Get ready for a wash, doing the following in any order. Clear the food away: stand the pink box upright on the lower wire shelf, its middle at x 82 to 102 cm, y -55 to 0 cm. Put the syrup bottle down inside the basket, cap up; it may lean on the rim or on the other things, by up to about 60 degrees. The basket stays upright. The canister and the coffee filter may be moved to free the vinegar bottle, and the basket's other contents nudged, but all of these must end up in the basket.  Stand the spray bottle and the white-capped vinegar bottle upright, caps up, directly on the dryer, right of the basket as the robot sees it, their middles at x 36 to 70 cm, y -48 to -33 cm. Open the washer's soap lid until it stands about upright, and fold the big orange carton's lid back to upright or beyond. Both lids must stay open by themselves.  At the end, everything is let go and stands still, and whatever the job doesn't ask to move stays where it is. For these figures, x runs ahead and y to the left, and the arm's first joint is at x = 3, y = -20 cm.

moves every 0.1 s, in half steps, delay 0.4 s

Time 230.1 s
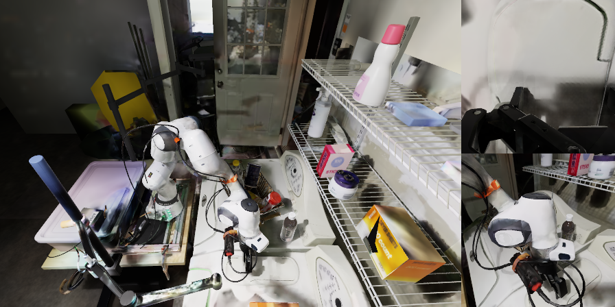C539 R515755363501598479499521598084e442625439

R498506501
R498506501
R498506501
R498506501
R498504497
R499504491
R499504487
R498502482
R497502481
R500500500
hold
R499498506
R499498506
R499498506
R498498504
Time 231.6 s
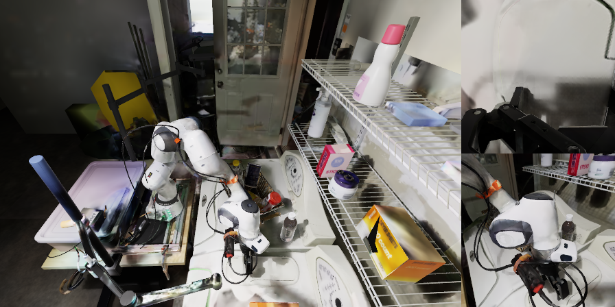C539 R515755361501598479499521598084e442625439

R499498503
R498498501
R499498498
hold
R498498497
R498498497
R496498498
R496498498
R496498498
R496498498
R496498498
R496498498
R496498498
R496498498
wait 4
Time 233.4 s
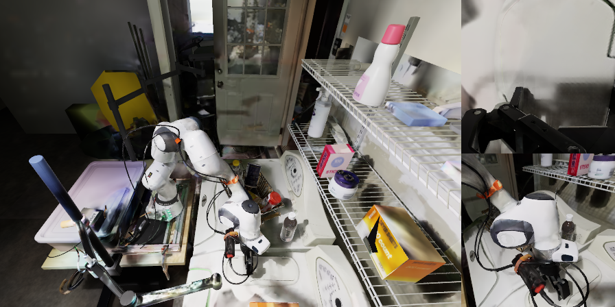C539 R515754361501598479499521598084e443626439

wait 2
R500500500
hold
R499500498
hold
R501500497
R498490497
R498482497
R498472497
R499464498
R500452496
R500442496
R500432493
R500426488
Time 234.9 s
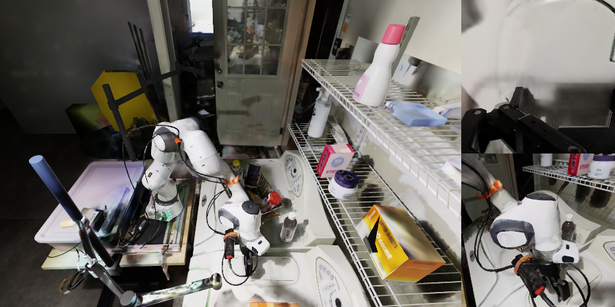C539 R514754360499598479499521598084e443625438

R500424488
R500424486
R498434494495500496500
R497446507493498497500
R497468521489500498500
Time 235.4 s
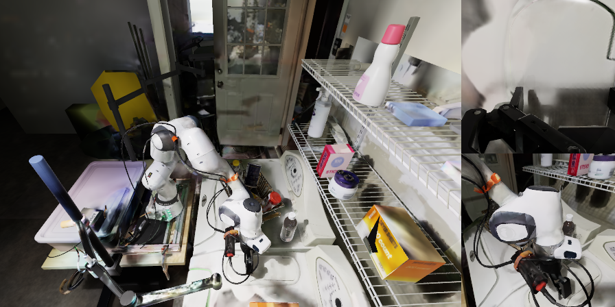C539 R515749360498598480498520598084e440624439

R498482530486502497500
R497506537481502496500
R499520536480502494500
R500526533480502491500
R501526528482502490500
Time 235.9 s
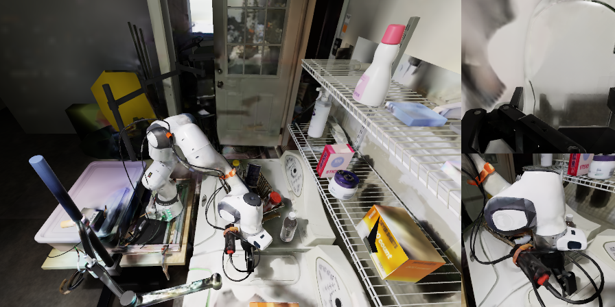C539 R515741357498597476497524597084e436622440

R502520522486502490500
R506518517488502489500
R508516516489502490500
R510516515489500490500
R511518517489500490500
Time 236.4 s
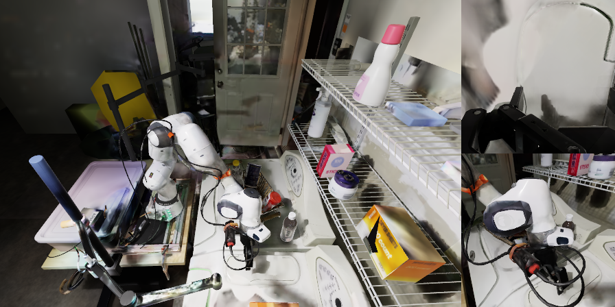C539 R514745361496593464496535593084e436622442

R511518517491500489500
R511512517494500490500
R510506515496500490500
R510500515499500491500
R511498514499500491500
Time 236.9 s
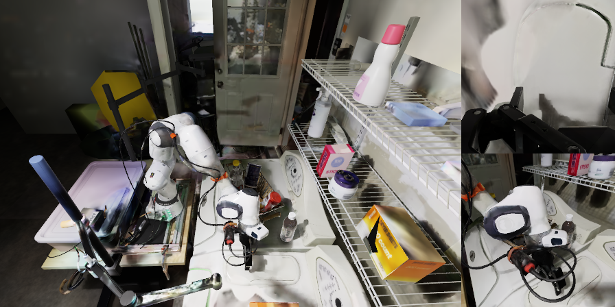C539 R513748361497591458496542591084e438622442

R511498514501500490500
R511498514501500490500
R507498515500500493500
R503498512
R501496509
